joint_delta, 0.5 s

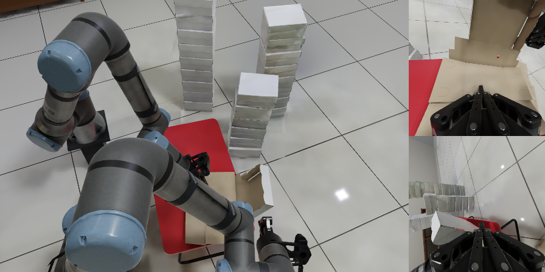R joints -111 -114 -120 -41 142 -6, 488 -352 71, 23 75 -62, -18 -59 -79, 1. L joints -127 -120 -134 21 90 -25, 374 -195 17, 49 -37 -79, -28 -92 26, 0. Camera 189 -703 1088, 18 57 -80, 95 -31 0

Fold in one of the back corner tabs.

R494498506488499490499 L500500500500500500499
